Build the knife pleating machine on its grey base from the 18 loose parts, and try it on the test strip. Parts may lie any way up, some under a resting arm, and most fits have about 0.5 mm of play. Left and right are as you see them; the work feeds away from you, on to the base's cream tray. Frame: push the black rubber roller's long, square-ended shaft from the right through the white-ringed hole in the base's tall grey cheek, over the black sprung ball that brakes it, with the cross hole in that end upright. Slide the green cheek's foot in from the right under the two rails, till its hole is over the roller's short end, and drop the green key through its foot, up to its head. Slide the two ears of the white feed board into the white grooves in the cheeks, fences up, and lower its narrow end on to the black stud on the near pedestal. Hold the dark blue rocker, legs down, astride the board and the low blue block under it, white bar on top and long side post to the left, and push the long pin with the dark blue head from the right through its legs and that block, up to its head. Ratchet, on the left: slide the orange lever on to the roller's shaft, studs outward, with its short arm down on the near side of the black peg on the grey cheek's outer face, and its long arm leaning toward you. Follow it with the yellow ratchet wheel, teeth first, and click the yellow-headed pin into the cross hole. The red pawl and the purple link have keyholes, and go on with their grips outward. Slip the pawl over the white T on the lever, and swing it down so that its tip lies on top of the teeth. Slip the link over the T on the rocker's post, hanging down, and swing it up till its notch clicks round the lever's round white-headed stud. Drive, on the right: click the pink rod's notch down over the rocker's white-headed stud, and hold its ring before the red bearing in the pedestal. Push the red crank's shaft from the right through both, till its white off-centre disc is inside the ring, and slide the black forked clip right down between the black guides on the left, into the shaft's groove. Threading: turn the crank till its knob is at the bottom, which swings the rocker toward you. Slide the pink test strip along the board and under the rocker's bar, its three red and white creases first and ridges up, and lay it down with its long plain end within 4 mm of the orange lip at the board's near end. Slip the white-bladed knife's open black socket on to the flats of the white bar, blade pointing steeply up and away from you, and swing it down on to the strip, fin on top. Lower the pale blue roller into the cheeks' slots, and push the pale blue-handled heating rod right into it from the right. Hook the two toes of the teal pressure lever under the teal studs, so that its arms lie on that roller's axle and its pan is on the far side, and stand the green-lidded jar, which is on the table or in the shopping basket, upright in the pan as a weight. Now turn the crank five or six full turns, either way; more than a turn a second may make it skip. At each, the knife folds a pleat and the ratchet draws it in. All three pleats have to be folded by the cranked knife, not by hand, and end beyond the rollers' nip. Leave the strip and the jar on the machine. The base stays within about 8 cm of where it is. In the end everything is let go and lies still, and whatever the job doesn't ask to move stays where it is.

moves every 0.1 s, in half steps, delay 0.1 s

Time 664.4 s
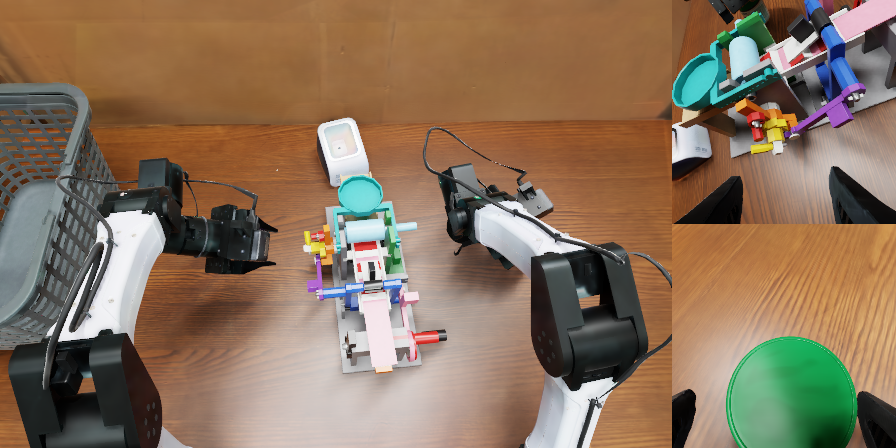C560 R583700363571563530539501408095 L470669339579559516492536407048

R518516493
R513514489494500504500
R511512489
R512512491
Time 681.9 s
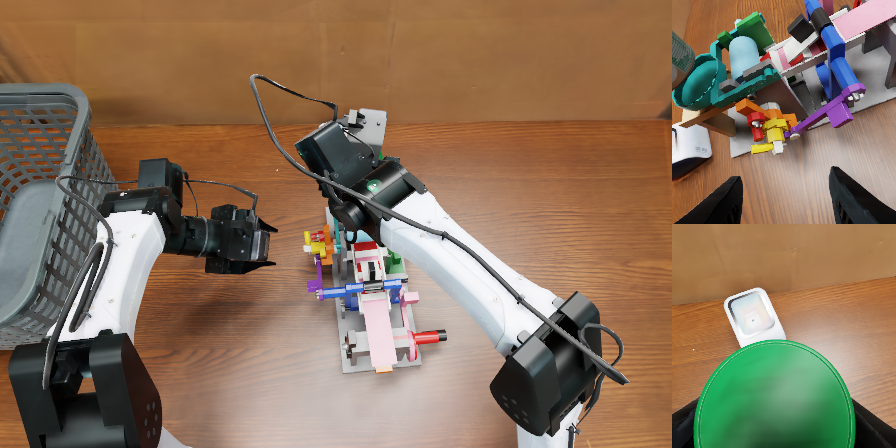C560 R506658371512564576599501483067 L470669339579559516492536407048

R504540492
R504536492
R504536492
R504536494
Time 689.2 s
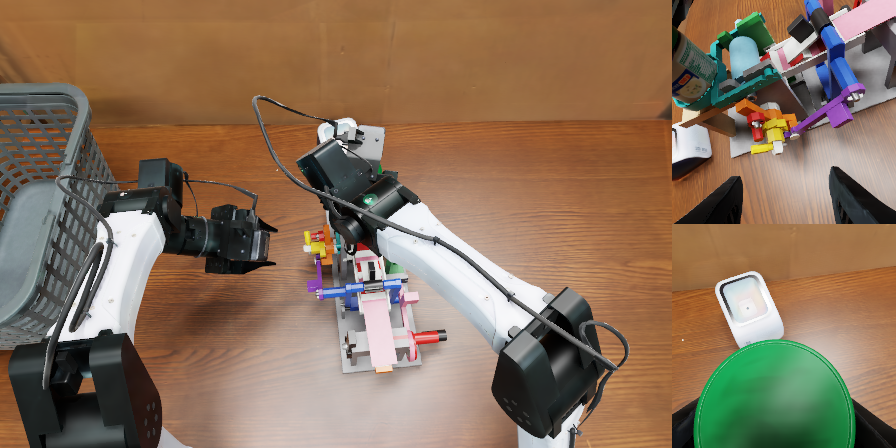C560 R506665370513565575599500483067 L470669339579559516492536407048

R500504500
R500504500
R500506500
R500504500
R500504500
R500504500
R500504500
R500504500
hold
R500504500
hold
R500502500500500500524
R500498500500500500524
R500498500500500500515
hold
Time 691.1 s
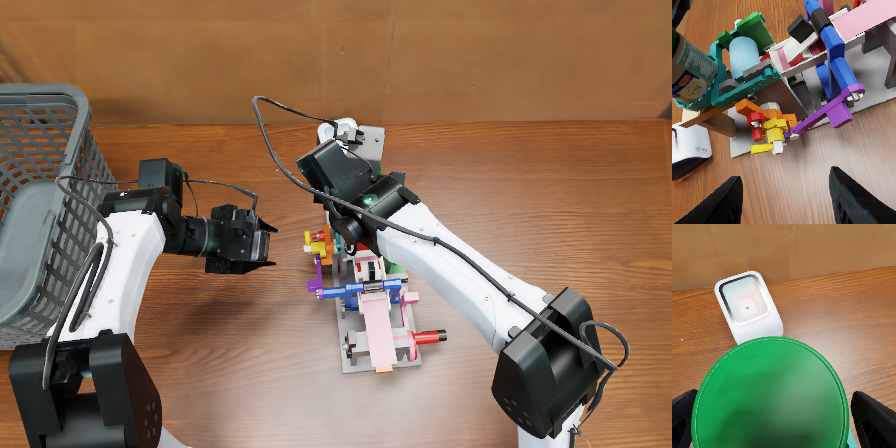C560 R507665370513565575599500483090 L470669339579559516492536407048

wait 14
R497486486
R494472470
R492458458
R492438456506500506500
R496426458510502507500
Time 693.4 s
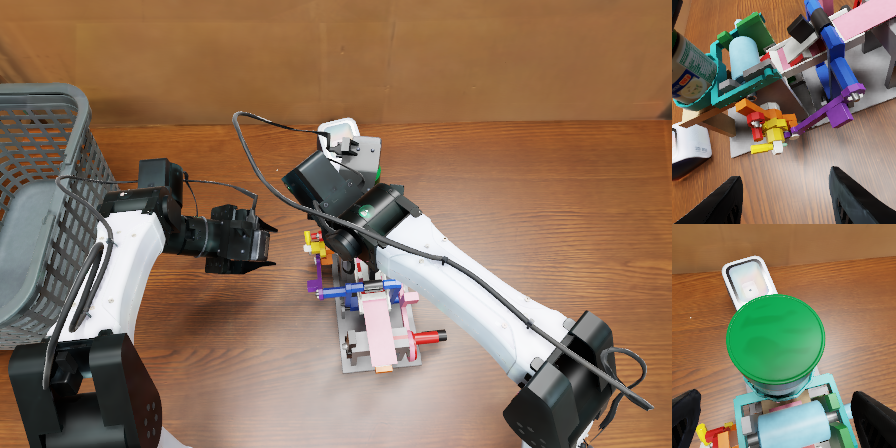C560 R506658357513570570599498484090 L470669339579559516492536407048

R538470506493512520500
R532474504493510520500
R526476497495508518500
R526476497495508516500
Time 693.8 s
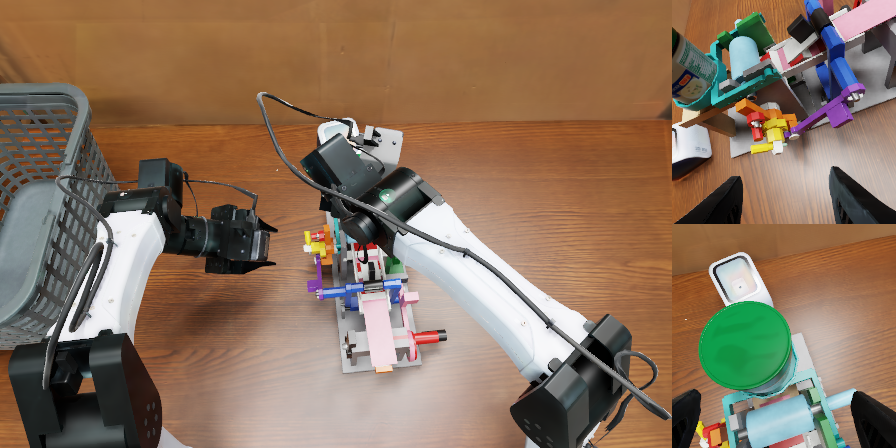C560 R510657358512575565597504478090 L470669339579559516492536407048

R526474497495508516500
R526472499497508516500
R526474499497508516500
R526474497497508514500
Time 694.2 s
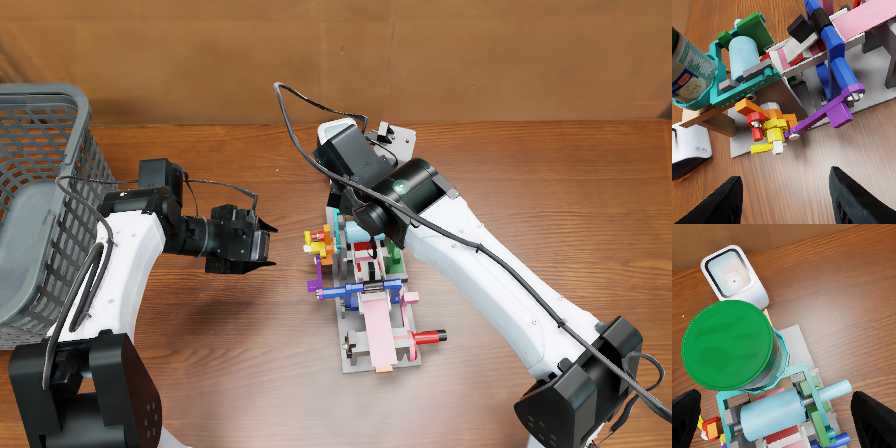C560 R513656357510578561596508474090 L470669339579559516492536407048

R520476499499506512500
R514476499501504510500
R512478501502502508500
R512480501502502506500
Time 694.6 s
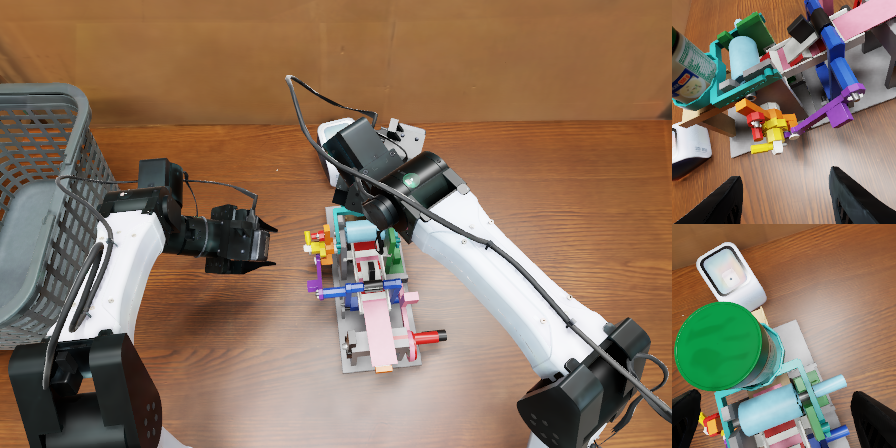C560 R514655356509580559596510473090 L470669339579559516492536407048

R512480501504504506500
R512480501504504506500
R510482501504502504500
R506490502
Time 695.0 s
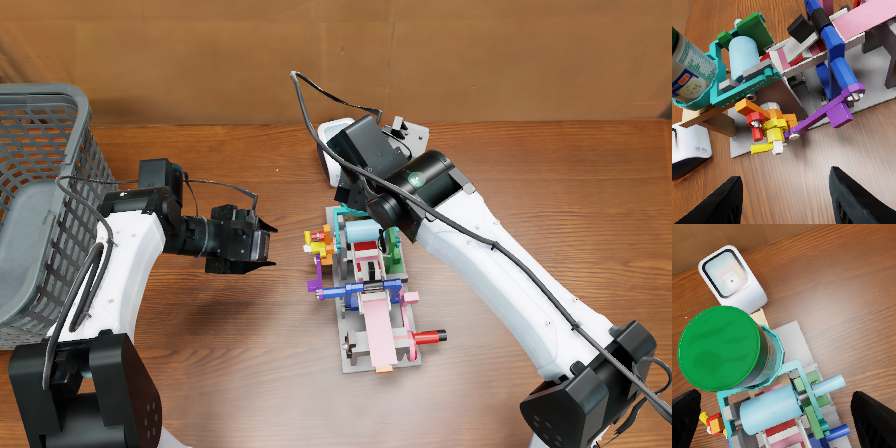C560 R516653356508579560595512472090 L470669339579559516492536407048

hold
hold
hold
hold
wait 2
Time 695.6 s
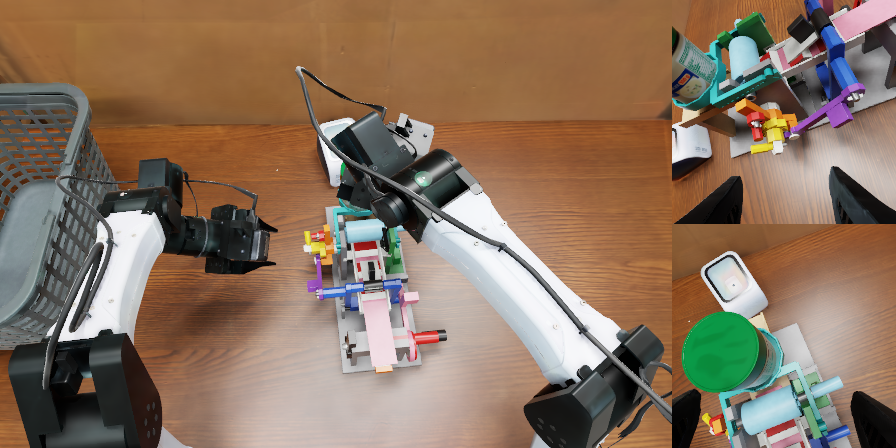C560 R516652357507579561595513472090 L470669339579559516492536407048

hold
R500504500
R502504500
R502504500
R502504500
R500504500
R500504498
R500504498
R500504500
R500504498
R500504500
R500504498
R521498489488508509460
R541490480479514519460
R553482475476522529473
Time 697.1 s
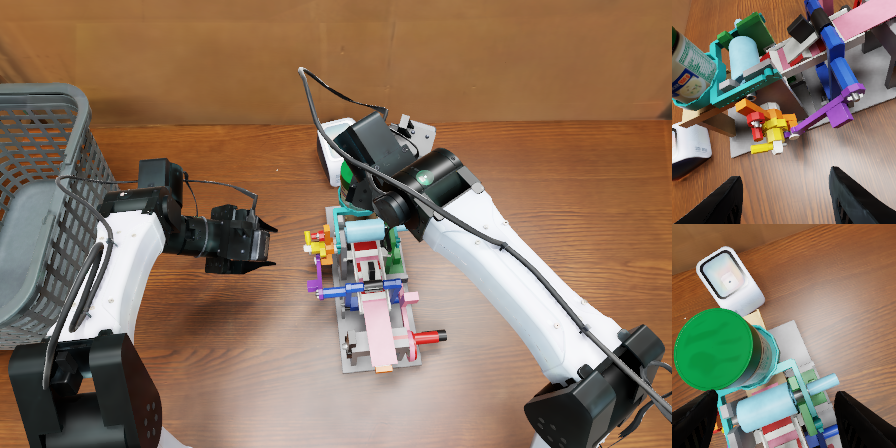C560 R520654354509584554594510469051 L470669339579559516492536407048

R543468478480526539491
R532472470480526541500
R528478468478526541500
R522492467478528541500
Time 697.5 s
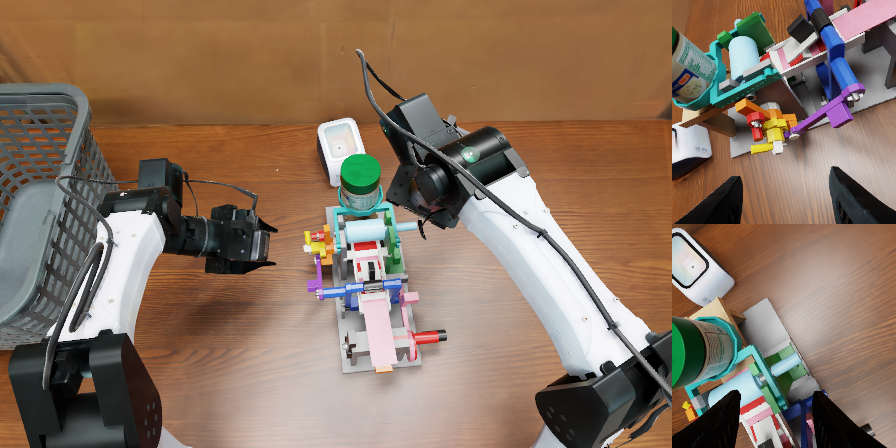C560 R530654350503592540587517454043 L470669339579559516492536407048

R520500469478528541500
R516516465474530539500
R518532459470530538500
R514548459468530536500
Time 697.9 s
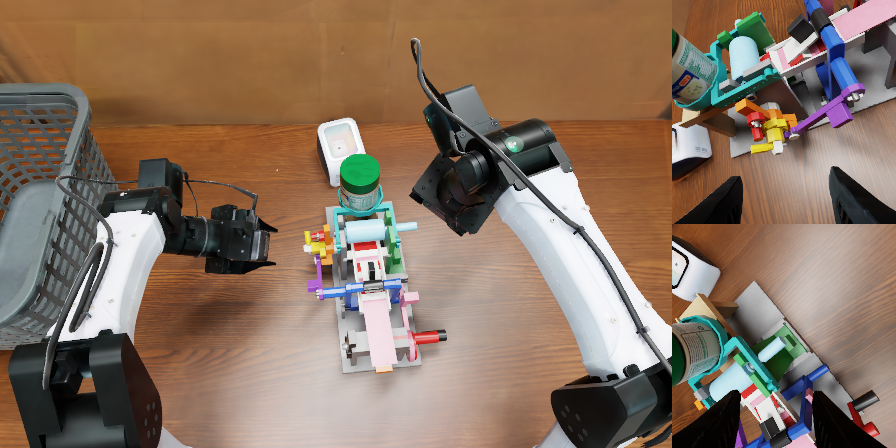C560 R535656346492595529575525439043 L470669339579559516492536407048

R512554459468530536500
R508556460470530536500
R506558460470532536500
R504562458470532534500
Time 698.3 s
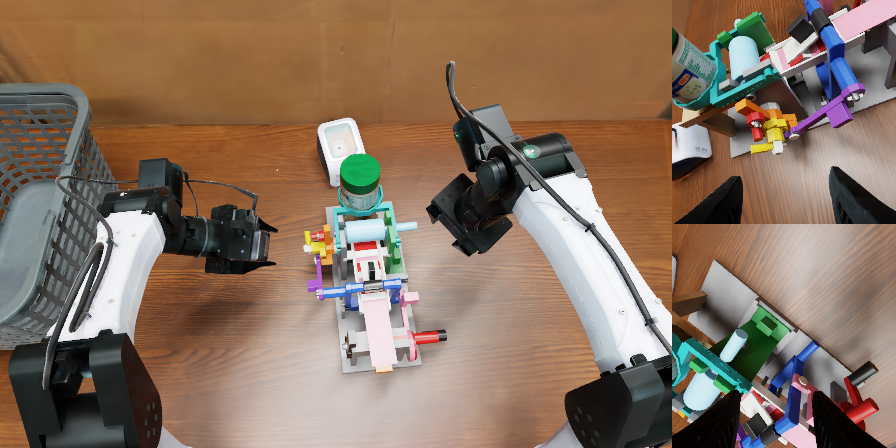C560 R540667340481597515561523424043 L470669339579559516492536407048

R504566456472532534500
R498546466479524525500
R498544462479524525500
R498546460479524527500
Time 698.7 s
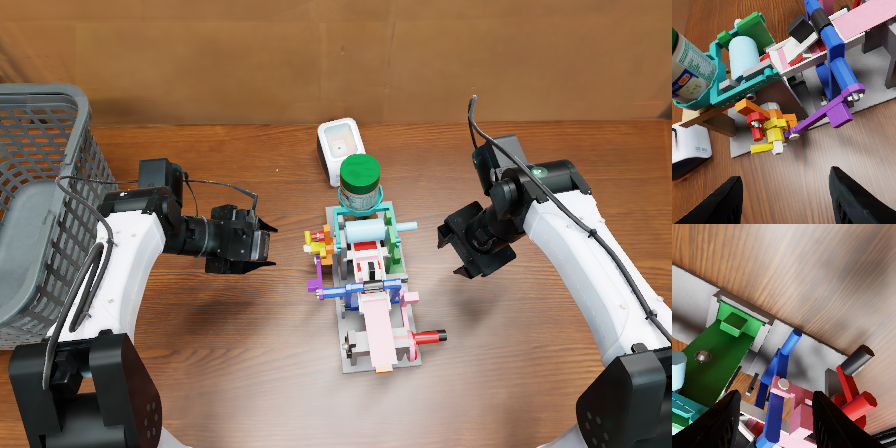C560 R541677335471596506548520414043 L470669339579559516492536407048

R500542462479522523500
R498544458477524523500
R496548454477526525500
R498538456479524521500
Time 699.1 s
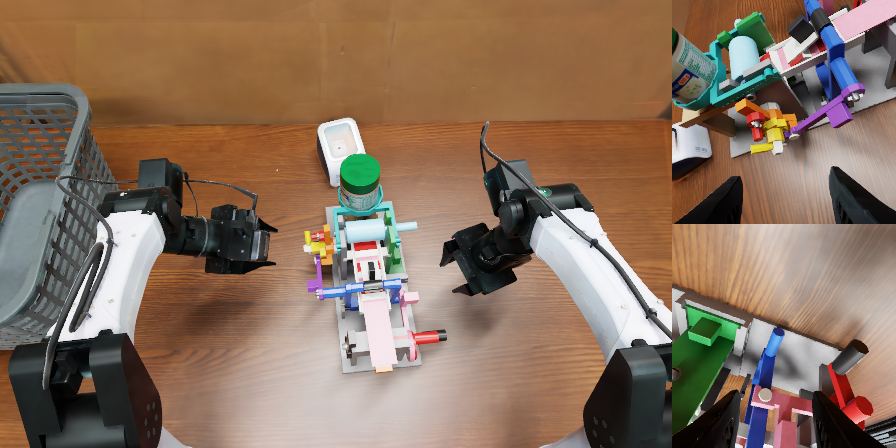C560 R543687329462593500536515408043 L470669339579559516492536407048

R496536454479524523500
R492530458483524523500
R494530454481522523500
R492518468485518517500
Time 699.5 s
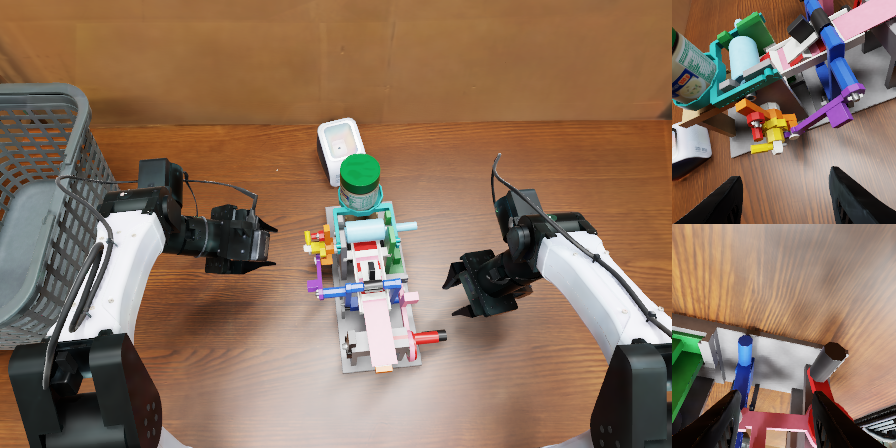C560 R544694321454589496525508403043 L470669339579559516492536407048

R491512474489516515500
R491510476491514515500
R493510474489514515500
R493510478489514513500
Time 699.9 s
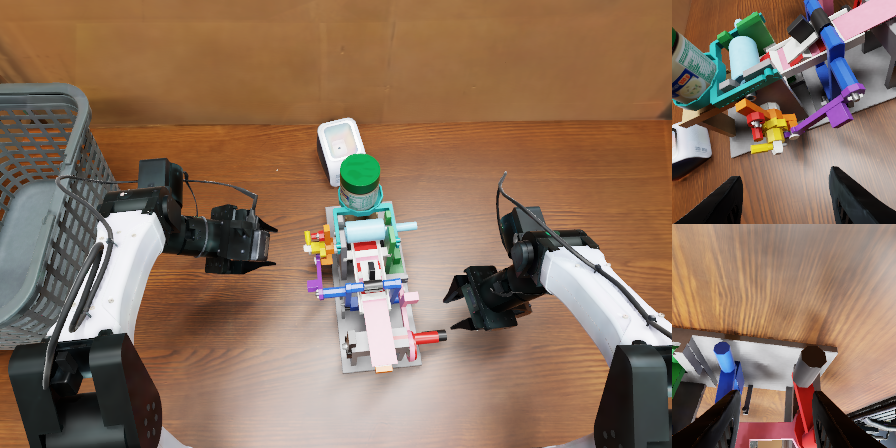C560 R544697317449586494519504402043 L470669339579559516492536407048

R491506482491512513500
R493504482493512510500
R493504482493510510500
R493506482493510510500
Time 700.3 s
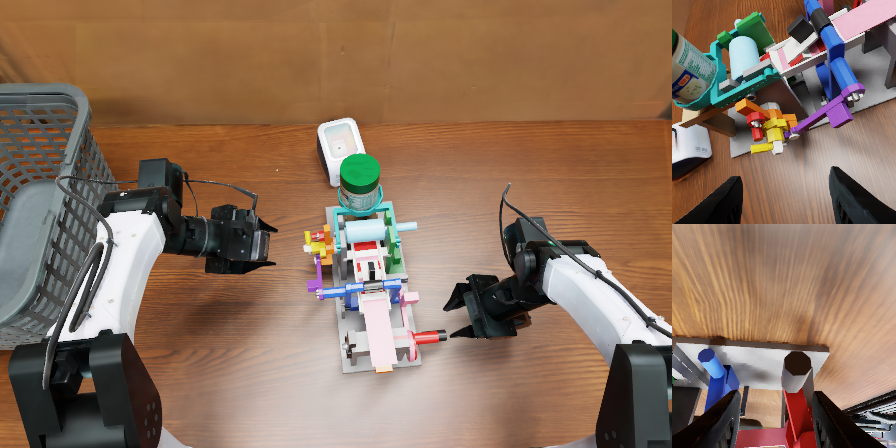C560 R544699315446584494515502401043 L470669339579559516492536407048

R493504486492510508500
R493500490494508508500
R494496496496506506500
R494496496496506506500
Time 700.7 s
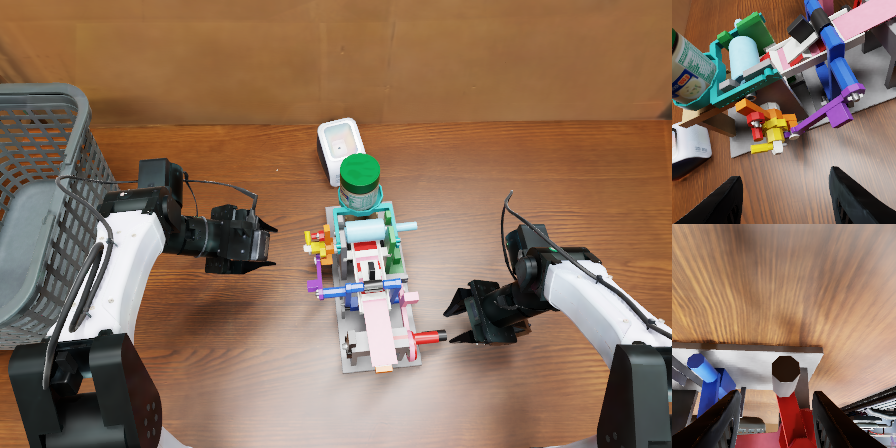C560 R544700313444583493513501401043 L470669339579559516492536407048

R494496496496504504500
R494496496496504504500
R496496498496504504500
R496498498
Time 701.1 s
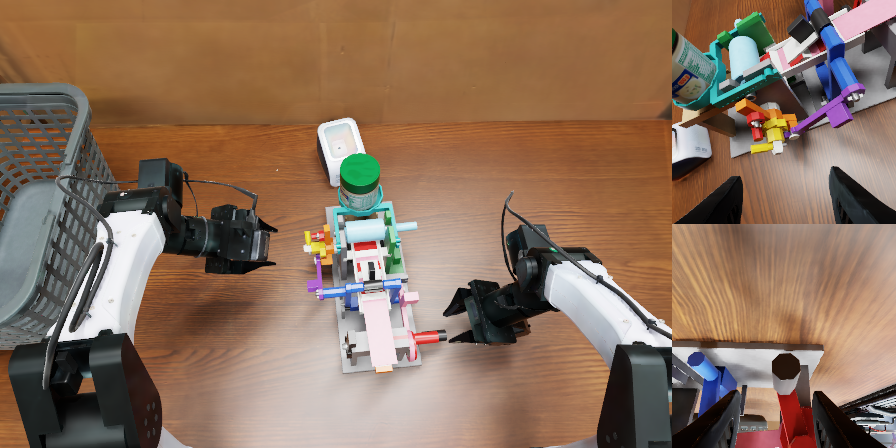C560 R543700313443582494511500401043 L470669339579559516492536407048

hold
hold
hold
hold
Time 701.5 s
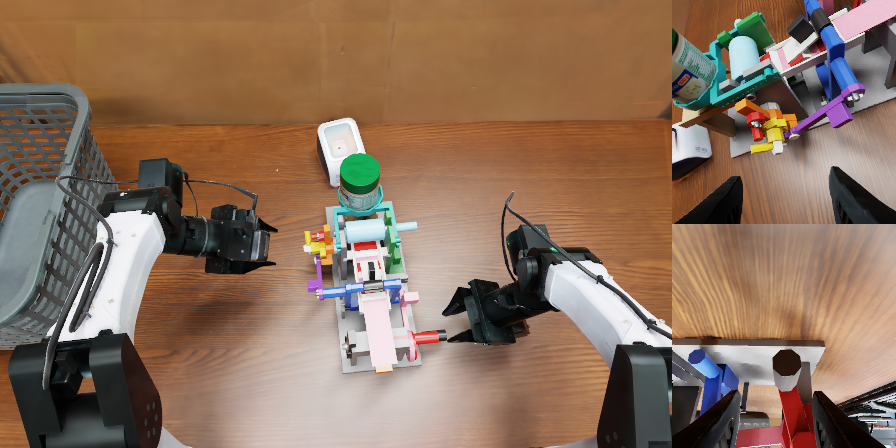C560 R543699314442581494510500401043 L470669339579559516492536407048

R492512494
R484522493
R486520495
R482518493
R482520495
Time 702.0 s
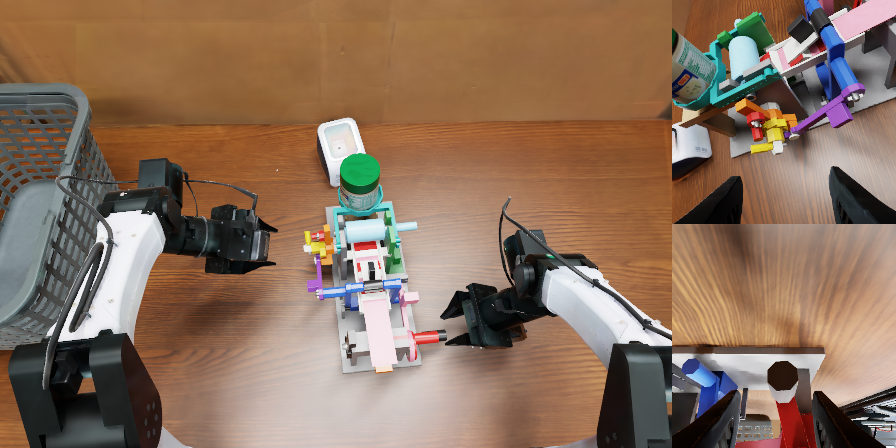C560 R542702313442581495509500400043 L470669339579559516492536407048

R480522493
R484516493
R486516493
R486518495
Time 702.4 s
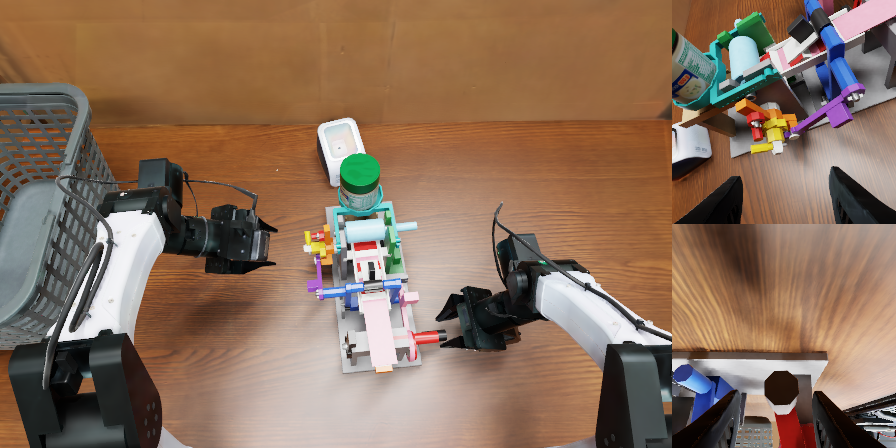C560 R541704312442582495508500400043 L470669339579559516492536407048

R484520495
R481522491
R483520491496496498500
R487516491494496498500
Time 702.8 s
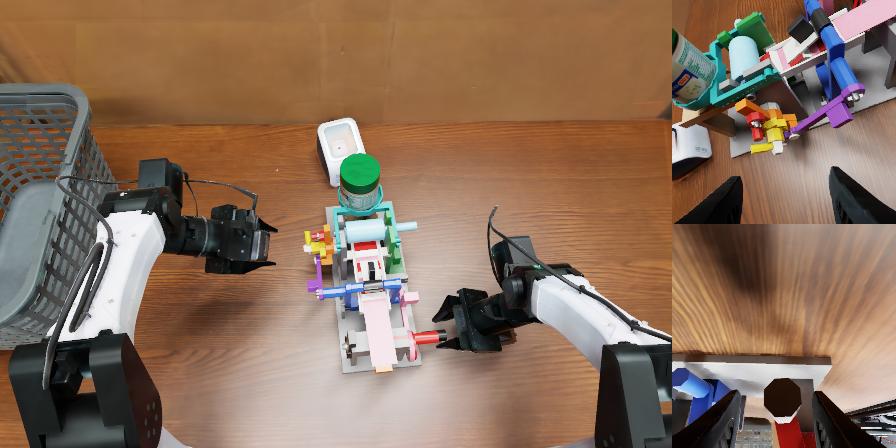C560 R539706312442582496509501400043 L470669339579559516492536407048

R492514494496496498500
R494514496
R494512494
R494512494496496498500
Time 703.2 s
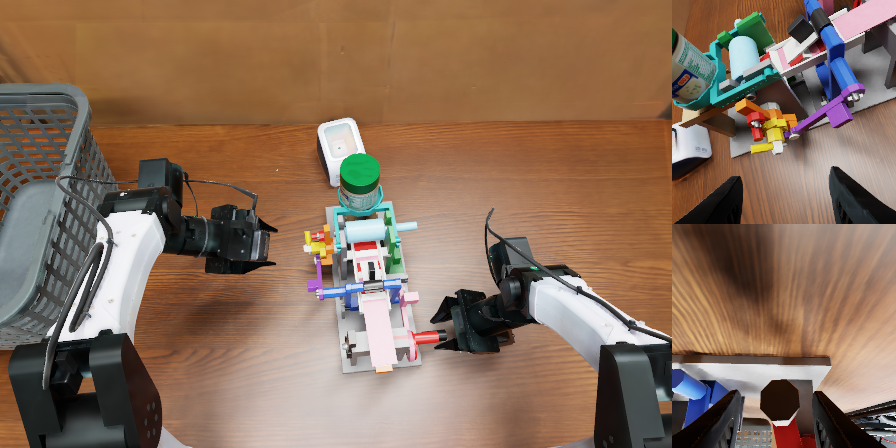C560 R538706312442582495509501400043 L470669339579559516492536407048

R496510496
R498506498
R500504500
hold
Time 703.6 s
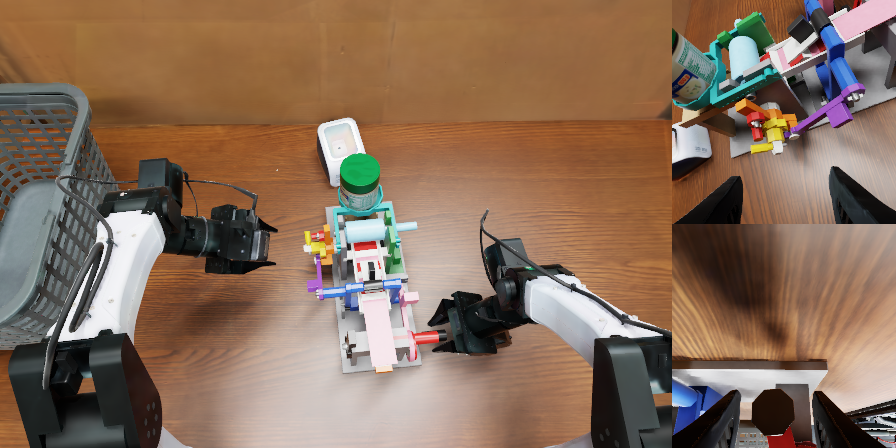C560 R538707311442581494510499401043 L470669339579559516492536407048

hold
R502502500500500500466
R502502500500500500466
R502500500500500500485
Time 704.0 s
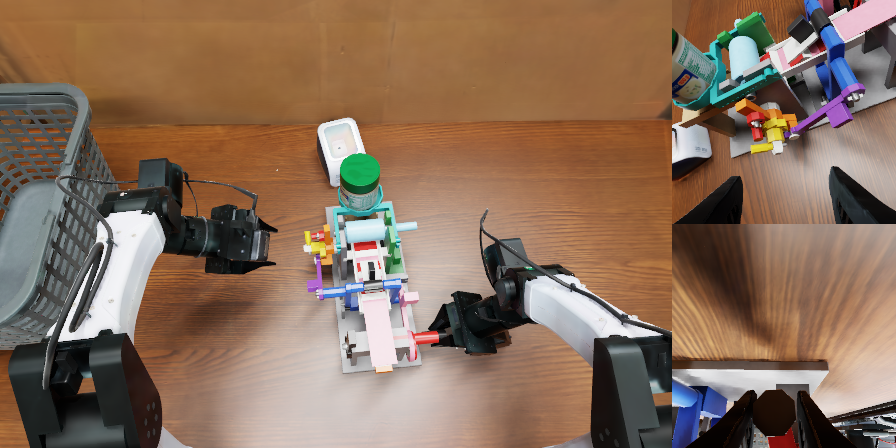C560 R538707311442582494510499401019 L470669339579559516492536407048

R502500500500500500491
R502500500500500500491
R502500500500500500491
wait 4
R499490522
R496480542
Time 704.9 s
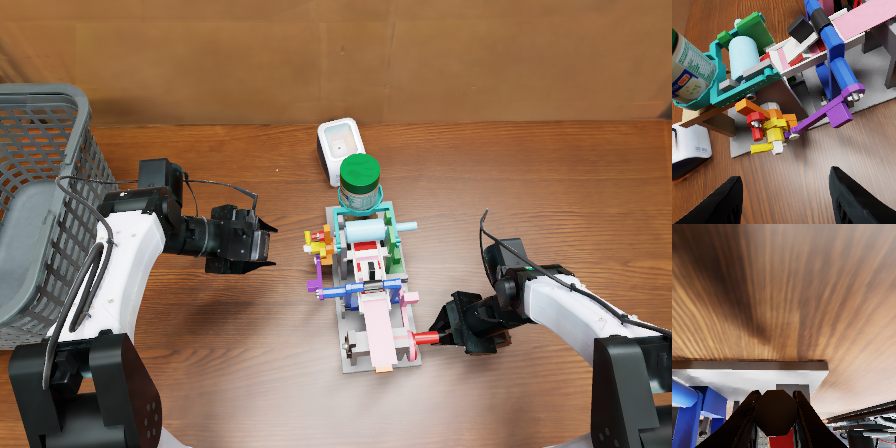C560 R538707311442581493510499401019 L470669339579559516492536407048

R495460560
R494444566506500500490
R495428554508500502490
R494420538508500502490
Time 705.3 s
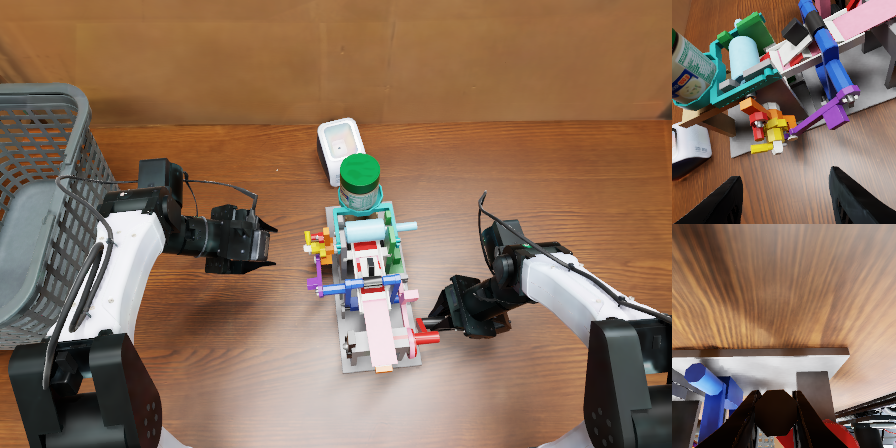C560 R537702319443582492510497401019 L470669339579559516492536407048

R497416514508500502490
R500412498508500502490
R503414478508500502490
R506422460
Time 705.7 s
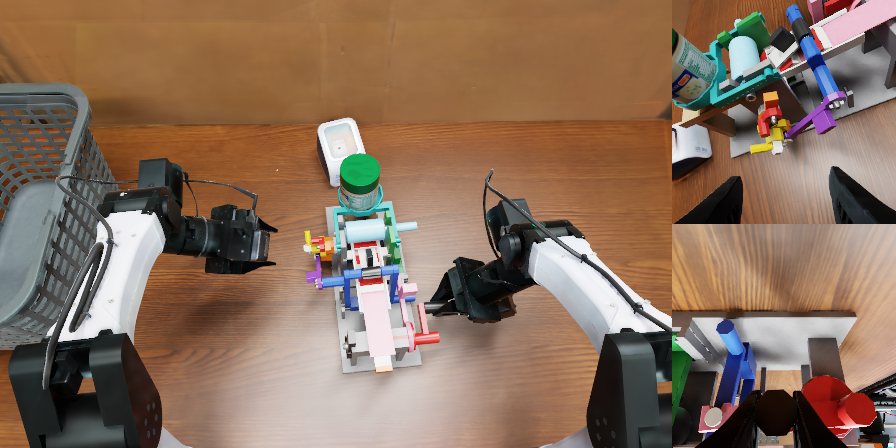C560 R537691320443582493510499401019 L470669339579559516492536407048

R507442444
R506458434
R506480426
R506496426
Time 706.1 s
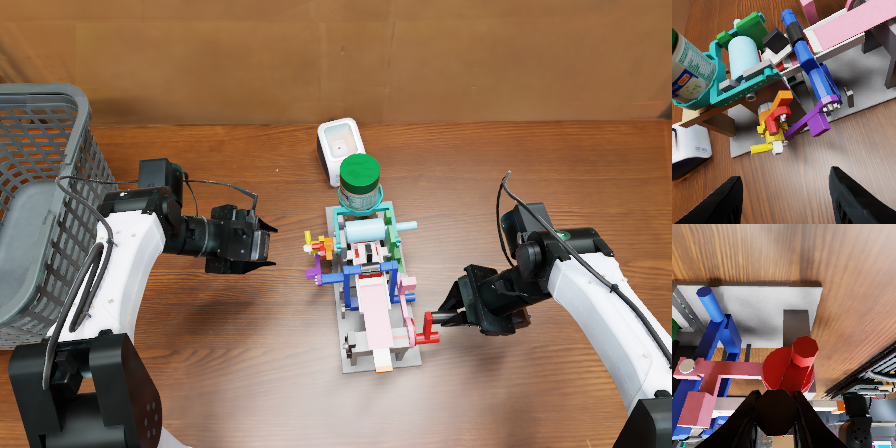C560 R538683310443582494510500401019 L470669339579559516492536407048

R508516427
R508530433
R507546446
R506552460
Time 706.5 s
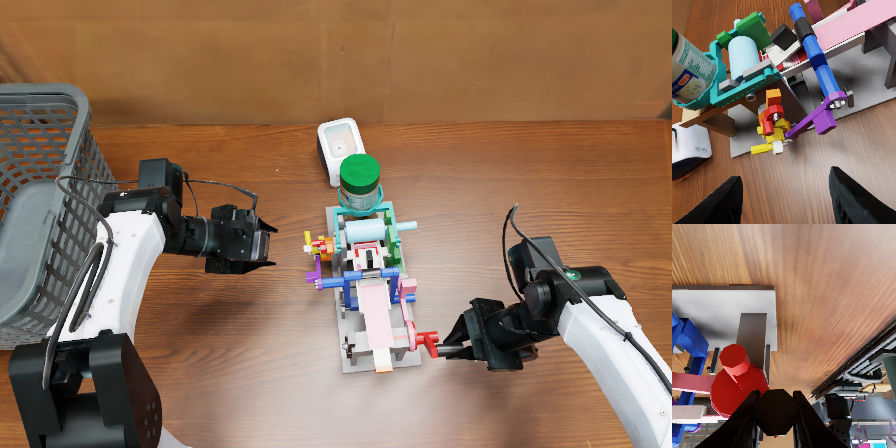C560 R539688298443582492511498401019 L470669339579559516492536407048

R505558474
R503562486
R500562502
R499564512
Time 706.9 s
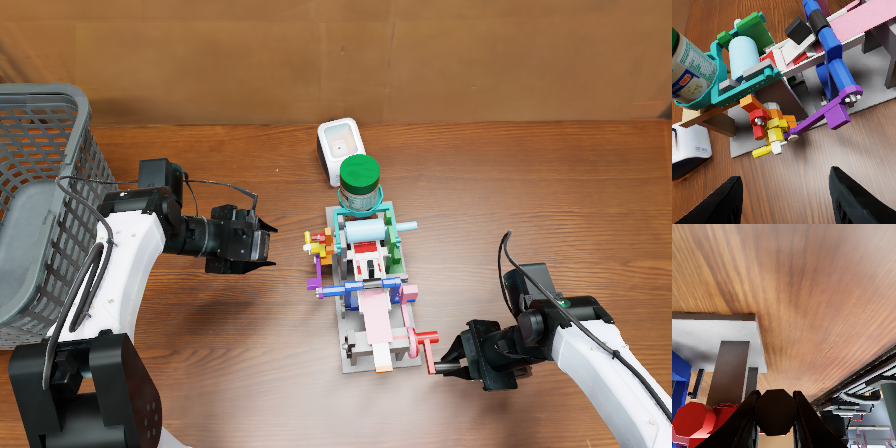C560 R539698296443582494511501401019 L470669339579559516492536407048

R498540508
R499530514
R499526518
R499530524
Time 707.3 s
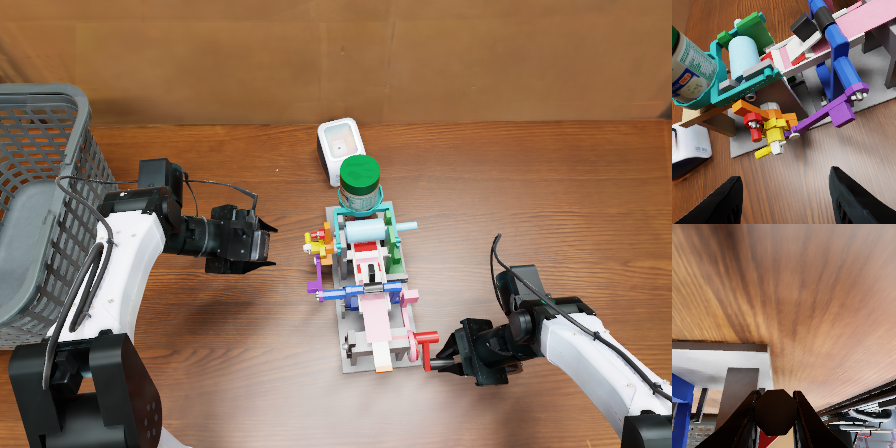C560 R539705301442581495511502401019 L470669339579559516492536407048

R501518514
R501510512
R501508512
R501506516
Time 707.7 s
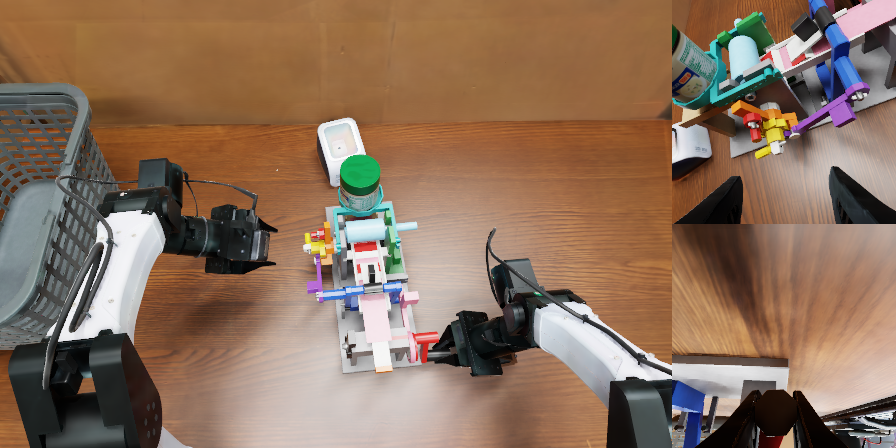C560 R538707304442581495510501401019 L470669339579559516492536407048

R501506516
R501504516
R499504518
R499502520
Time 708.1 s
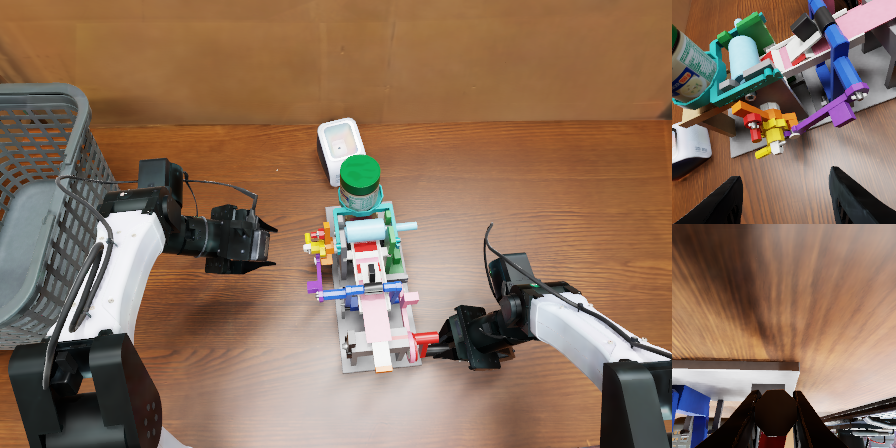C560 R538708306442581494510500401019 L470669339579559516492536407048

R501502516
R501502510
R500500506
R500500506
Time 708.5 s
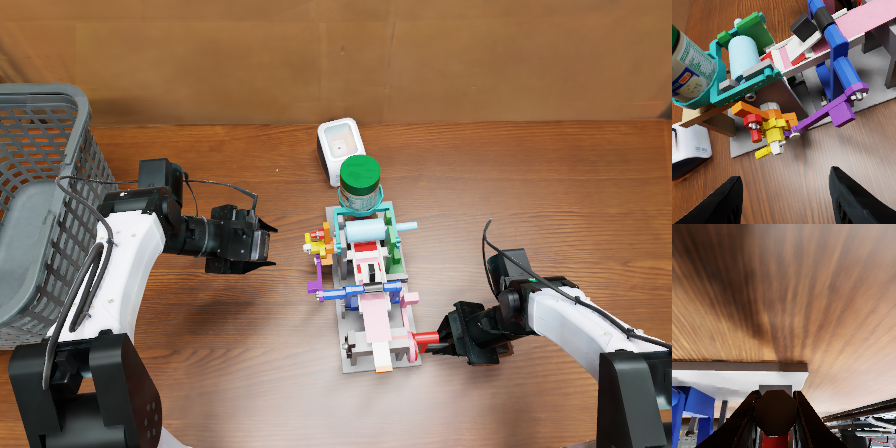C560 R538708307442581494510500401019 L470669339579559516492536407048

R500500506
R500500506
R500500506
R500500506
R500500506
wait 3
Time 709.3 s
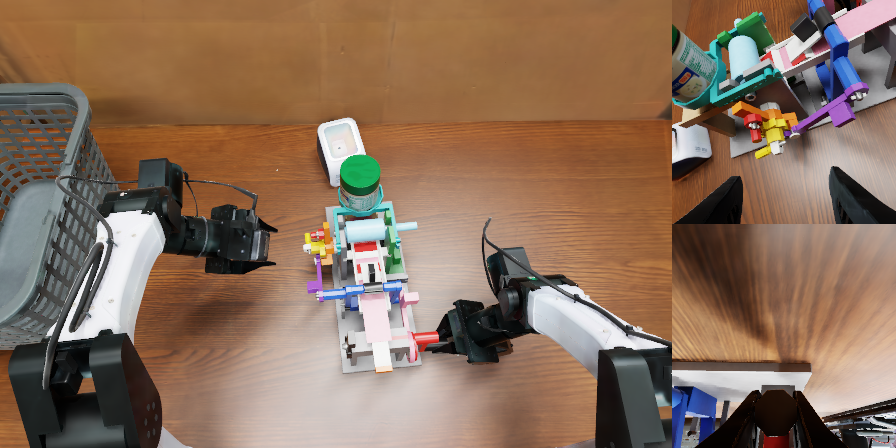C560 R538708308442581494510500401019 L470669339579559516492536407048

hold
R497494526
R497490552
R494472566
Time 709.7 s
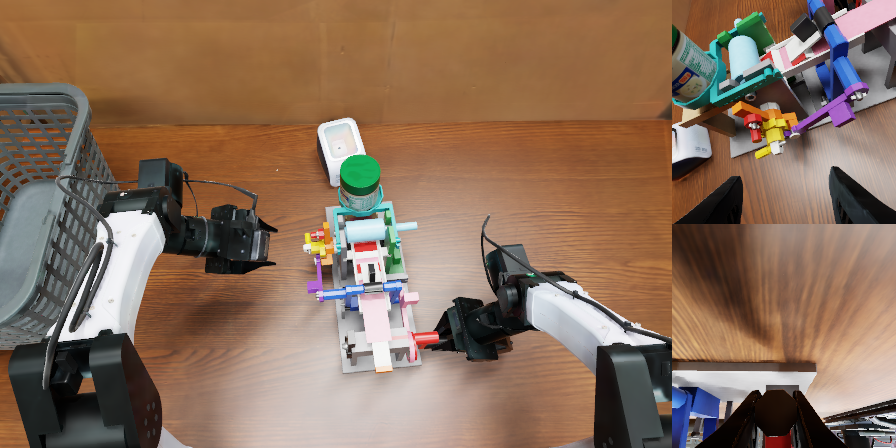C560 R538707311442581493510499401019 L470669339579559516492536407048

R494456566
R495436554
R496424544506500502490
R499416520508500502490
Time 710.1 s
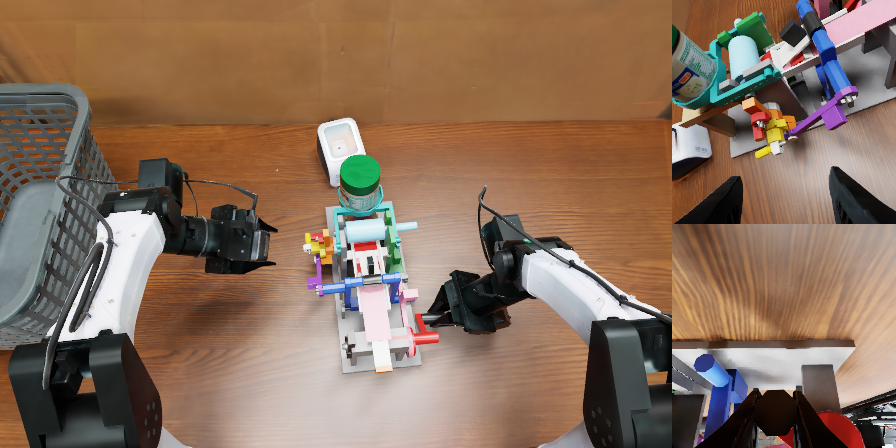C560 R537699320443582491510497401019 L470669339579559516492536407048

R502414500508500502490
R505414478508500504490
R508416458508500504490
R509438437506500504490
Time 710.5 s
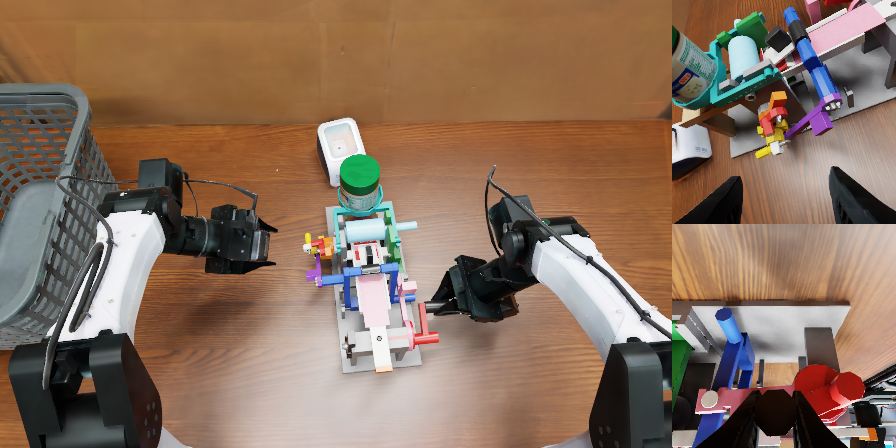C560 R537688318443582492510498401019 L470669339579559516492536407048

R510456425
R510486419
R509506415
R508530421
